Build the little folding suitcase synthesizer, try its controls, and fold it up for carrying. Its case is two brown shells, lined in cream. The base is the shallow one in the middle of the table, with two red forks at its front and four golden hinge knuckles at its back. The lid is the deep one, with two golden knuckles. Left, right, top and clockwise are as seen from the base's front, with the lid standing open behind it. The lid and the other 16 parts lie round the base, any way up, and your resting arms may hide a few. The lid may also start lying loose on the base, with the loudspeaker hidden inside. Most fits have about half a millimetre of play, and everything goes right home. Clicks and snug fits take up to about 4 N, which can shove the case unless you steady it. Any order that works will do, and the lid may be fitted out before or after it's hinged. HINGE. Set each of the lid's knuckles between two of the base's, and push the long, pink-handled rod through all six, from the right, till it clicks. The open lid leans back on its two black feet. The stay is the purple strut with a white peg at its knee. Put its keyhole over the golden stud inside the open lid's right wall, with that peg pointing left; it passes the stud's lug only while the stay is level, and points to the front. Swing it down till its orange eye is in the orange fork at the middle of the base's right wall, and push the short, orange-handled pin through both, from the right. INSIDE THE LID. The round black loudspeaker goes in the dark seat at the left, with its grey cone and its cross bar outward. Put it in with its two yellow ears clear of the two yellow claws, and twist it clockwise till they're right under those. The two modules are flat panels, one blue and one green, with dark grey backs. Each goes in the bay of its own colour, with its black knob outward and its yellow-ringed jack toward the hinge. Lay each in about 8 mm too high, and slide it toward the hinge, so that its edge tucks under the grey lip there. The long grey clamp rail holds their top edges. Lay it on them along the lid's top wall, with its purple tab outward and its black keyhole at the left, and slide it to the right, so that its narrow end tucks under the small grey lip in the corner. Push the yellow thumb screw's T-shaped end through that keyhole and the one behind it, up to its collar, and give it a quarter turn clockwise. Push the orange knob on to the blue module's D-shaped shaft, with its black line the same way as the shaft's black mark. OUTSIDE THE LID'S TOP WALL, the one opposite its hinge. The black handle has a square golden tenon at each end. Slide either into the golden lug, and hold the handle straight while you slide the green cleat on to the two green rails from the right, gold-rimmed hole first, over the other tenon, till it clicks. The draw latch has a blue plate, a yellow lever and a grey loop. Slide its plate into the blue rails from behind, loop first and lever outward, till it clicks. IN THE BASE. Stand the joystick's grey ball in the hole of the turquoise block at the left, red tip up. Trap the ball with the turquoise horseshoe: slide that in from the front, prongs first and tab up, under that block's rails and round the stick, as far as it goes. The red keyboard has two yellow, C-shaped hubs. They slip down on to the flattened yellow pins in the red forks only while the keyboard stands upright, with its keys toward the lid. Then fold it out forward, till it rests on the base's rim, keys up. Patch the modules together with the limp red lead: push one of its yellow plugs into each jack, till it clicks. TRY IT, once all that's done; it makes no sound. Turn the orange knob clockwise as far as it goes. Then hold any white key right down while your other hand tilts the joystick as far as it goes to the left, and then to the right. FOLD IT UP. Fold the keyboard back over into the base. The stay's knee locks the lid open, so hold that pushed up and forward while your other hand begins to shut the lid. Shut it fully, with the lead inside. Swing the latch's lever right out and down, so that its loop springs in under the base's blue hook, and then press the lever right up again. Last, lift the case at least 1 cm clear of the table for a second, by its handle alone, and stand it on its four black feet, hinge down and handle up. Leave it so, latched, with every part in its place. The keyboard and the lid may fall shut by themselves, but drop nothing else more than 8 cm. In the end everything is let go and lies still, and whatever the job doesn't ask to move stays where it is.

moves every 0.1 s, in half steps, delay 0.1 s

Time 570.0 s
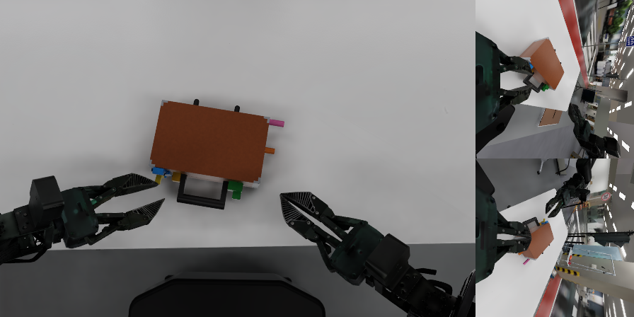C580 R521668264432542560566499575000e627599181 L469685266581549533543489410029e370605189

L511506484533510511500
L511506486533510509500
L511506486533510509500
L509510487531510510500
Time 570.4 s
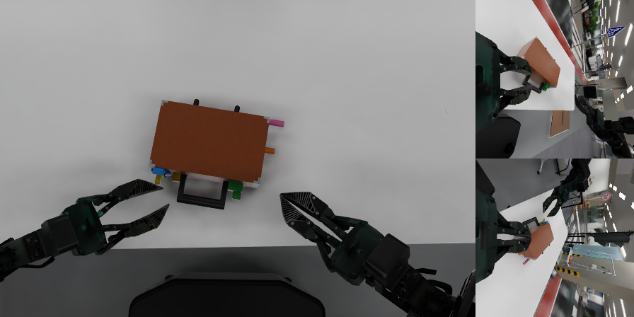C580 R521668264432542560566499575000e627599181 L470685265580547539537514408029e370606188

L511508488531510508500
L510508492533510509500e504522489
L510512490533510509500e506522489
L510510492535508509500
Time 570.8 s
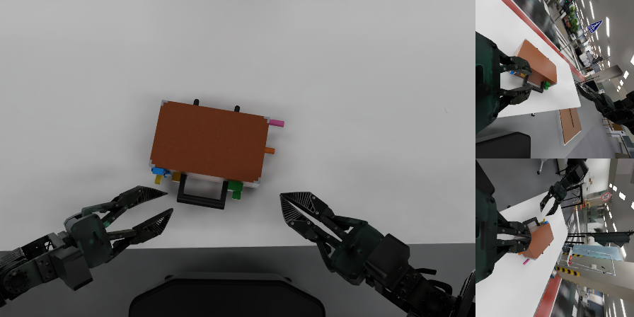C580 R521668264432542560566499575000e627599181 L472686263580541544526542413029e371609187

L510512492535508511500
L512512490533510509500
L512512490533510509500
L510516492533508509500
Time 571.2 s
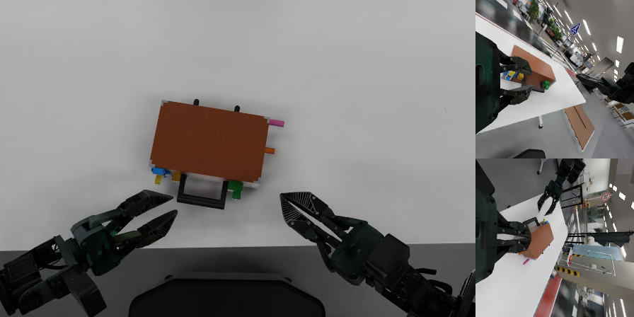C580 R521668264432542560566499575000e627599181 L474688262580535548518563425029e372612186

L510518492533508509500
L508524491533508511500
L510524492533510511500
L510526492529508508500
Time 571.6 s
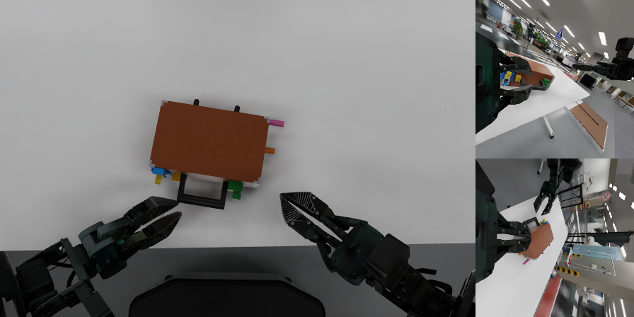C580 R521668264432542560566499575000e627599181 L477691260582527551506584445029e374617186

L507524495525506507500
L505522495519504506500
L502512498510502502500
L503512496509502504500
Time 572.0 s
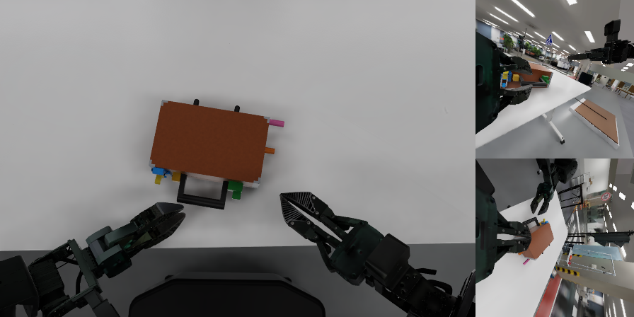C580 R521668264432542560566499575000e627599181 L478695260582523552501591458029e376621186

L505512497515504505500
L505514495518504503500
L505516495518504503500
L503512496509502504500
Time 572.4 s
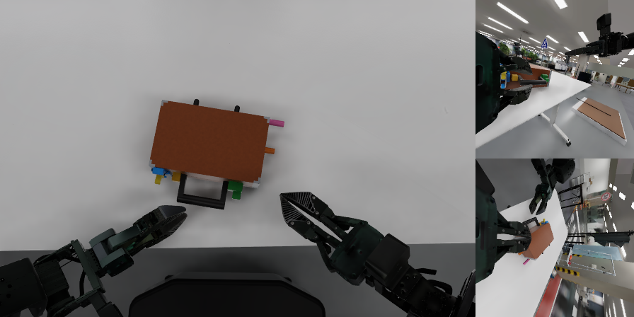C580 R521668264432542560566499575000e627599181 L478696259583520551497595468029e377623186

L502506498
hold
hold
hold
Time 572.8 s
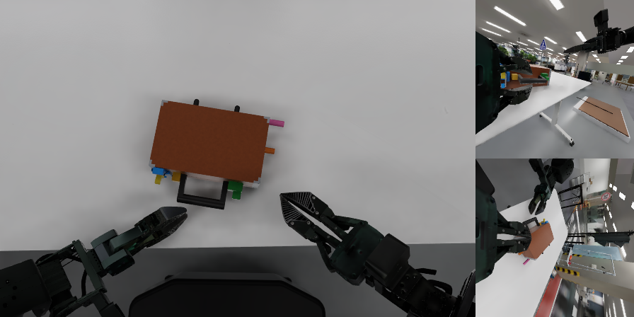C580 R521668264432542560566499575000e627599181 L478697259583520552495596471029e378625187

L517504507
L527506516
L525504517
L517504518
L515504515
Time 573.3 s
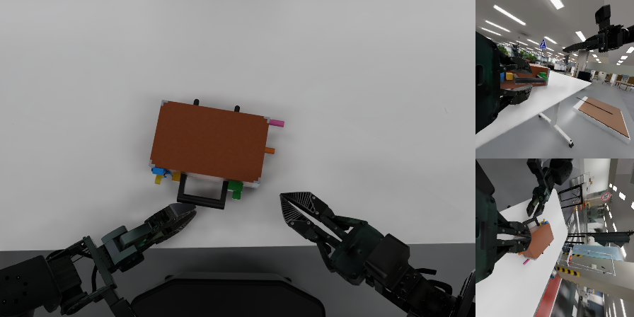C580 R521668264432542560566499575000e627599181 L483699261583520551496595470029e380628188

L516504513
L510502510
L510502510
L510504510
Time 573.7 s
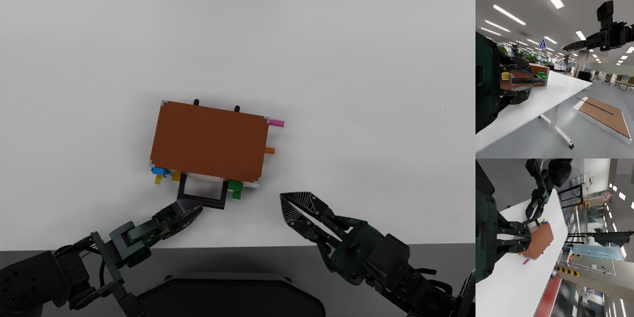C580 R521668264432542560566499575000e627599181 L486699263583520551496595471029e382630189

L512502511
L508502510
L505502507500500500470
L501502504500500500470
